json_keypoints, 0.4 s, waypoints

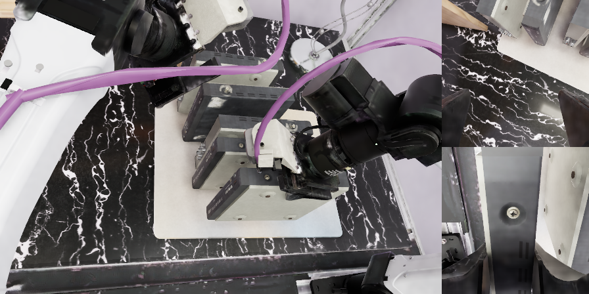R 172 -87 220, 2 34 -94, 100 -6 0, 33. L 342 104 297, 42 -63 -65, -90 -36 -24, 86. Camera 5 202 697, 42 -33 -85, -14 -94 29
{"right": {"points": [170.5, -127.4, 333.4, 146.2, -85.6, 220.5, 198.6, -88.6, 220.3]}, "left": {"points": [291.2, 180.5, 374.8, 294.0, 85.5, 284.4, 389.7, 123.2, 309.8]}}

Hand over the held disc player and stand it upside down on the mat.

{"right": {"points": [182.1, -110.6, 301.6, 176.6, -67.4, 189.3, 196.5, -68.7, 189.6]}, "left": {"points": [291.2, 180.5, 374.8, 293.6, 85.3, 284.3, 390.1, 123.4, 309.9]}}
